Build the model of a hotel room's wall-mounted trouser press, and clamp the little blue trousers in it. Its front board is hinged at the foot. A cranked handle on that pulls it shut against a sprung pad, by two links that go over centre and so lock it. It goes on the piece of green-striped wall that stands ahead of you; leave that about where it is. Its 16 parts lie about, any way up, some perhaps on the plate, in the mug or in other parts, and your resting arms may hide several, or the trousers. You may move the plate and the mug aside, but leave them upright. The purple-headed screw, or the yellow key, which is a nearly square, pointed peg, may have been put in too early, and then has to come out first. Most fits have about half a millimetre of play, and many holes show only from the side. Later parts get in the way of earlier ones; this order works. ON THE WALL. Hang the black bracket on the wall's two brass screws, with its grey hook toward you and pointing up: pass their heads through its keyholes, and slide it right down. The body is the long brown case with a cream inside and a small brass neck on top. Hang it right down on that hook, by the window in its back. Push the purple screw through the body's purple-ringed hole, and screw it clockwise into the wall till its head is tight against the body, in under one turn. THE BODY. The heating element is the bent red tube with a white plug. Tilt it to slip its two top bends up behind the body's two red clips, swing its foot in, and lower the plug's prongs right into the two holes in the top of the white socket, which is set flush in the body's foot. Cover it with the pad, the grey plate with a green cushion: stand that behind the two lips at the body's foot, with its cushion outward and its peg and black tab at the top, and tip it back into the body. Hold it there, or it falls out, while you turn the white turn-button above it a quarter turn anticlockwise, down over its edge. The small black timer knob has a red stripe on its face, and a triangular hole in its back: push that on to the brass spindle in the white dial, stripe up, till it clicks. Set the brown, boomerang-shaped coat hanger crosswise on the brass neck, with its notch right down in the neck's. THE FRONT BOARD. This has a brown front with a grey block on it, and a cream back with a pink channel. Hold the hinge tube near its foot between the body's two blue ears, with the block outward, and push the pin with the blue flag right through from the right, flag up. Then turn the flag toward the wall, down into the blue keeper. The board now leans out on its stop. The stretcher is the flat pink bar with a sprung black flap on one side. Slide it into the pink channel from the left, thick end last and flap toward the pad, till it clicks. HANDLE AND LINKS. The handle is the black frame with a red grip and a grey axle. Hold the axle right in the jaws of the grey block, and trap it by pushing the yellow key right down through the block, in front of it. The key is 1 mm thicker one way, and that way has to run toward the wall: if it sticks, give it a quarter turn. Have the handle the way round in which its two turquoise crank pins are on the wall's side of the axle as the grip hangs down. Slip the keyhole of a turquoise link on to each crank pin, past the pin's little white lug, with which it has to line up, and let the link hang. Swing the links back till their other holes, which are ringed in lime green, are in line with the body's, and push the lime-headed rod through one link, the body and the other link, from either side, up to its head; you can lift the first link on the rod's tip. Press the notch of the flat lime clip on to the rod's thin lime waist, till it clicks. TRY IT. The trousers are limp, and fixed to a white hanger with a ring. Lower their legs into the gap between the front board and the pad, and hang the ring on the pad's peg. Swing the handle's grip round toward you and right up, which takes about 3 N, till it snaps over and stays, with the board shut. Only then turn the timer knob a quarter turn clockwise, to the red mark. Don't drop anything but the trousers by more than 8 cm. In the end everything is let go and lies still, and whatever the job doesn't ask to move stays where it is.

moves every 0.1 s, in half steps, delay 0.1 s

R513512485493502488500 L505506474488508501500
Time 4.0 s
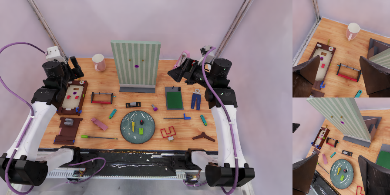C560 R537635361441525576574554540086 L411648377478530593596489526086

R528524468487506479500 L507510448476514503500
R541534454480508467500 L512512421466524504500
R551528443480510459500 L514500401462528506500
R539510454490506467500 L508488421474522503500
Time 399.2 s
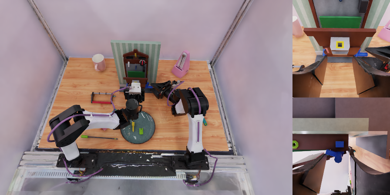C560 R514708391431499573498600500051 L490682372502502600600501498054

hold
hold
hold
hold
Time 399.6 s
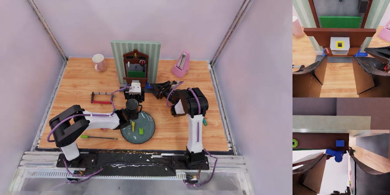C560 R513708391432498573499600501051 L490682372502502600600501498054

hold
R500502500500500500460
R500500500500500500460
R500502500500500500460
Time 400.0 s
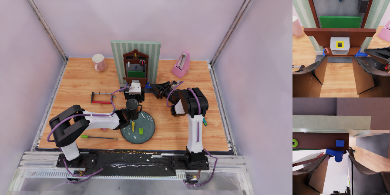C560 R513708391432499573499600501028 L490682372502502600600501498054

R500498500500498500484
R500498500500498500485
R500498500500498500485
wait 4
R498498500484500501490
R498500498468500502490
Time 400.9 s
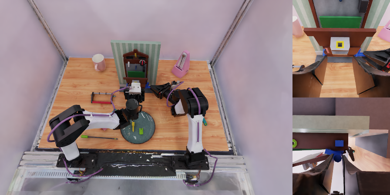C560 R513708391432499573499600500016 L490682372502502600600501498054

R498502500452500503490
R500502500444500503490
R500502500442500503490
R502502500442500503490
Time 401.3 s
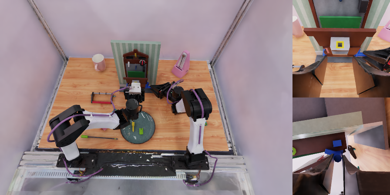C560 R513708390432514572499598480016 L490682372502503600600501498054

R500502500442498503490
R500502500440498505490
R498502500438496506490
R496502498438496506490
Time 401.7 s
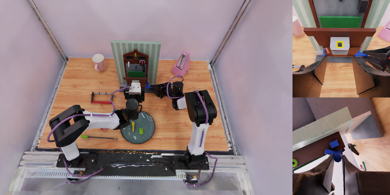C560 R513709390433531567498590456016 L490682372502503600600501498054

R498504498436496506490
R498502496436498506490
R498502498436498506490
R500502498436500506490
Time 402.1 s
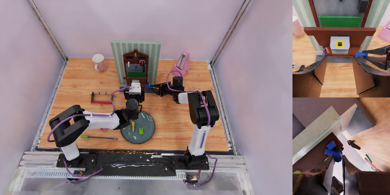C560 R513709390431547555498574433016 L490682372502503600600501498054

R500502498436500504490
R500502498436500506490
R496502496436498508490
R496502494436498510490
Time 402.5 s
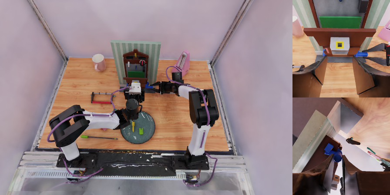C560 R513709389432562540497553415016 L490682372502503600600501498054

R496500494436498510490
R494500494436498510490
R494500494436498510490
R494500494436500510490
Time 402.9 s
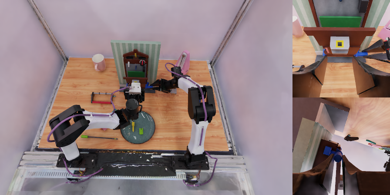C560 R513709388432570522497527404016 L490682372502503600600501498054

R496500494436500510490
R496500494436502510490
R496500494453502511490
R496500496469502512490
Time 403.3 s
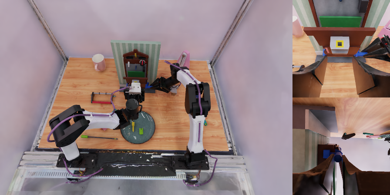C560 R513708388432573502498501400015 L490682372502503600600501498054

R496500496481502511490
R494498498485502511490
R494498500485504511490
R494498500485504511490
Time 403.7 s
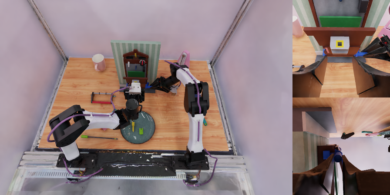C560 R513708388432573499498497400015 L490682372502503600600501498054

R494498500487504511490
R496498498488502509490
R496498498490502509490
R496498500492502506490
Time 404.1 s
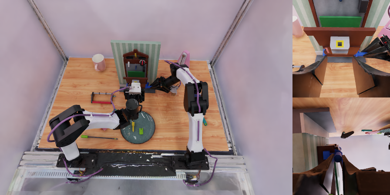C560 R513708388431572496498493400015 L490682372502503600600501498054

R496500498498502502490
R496500498504500500490
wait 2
R500500500504500498517
R500500500506500496517
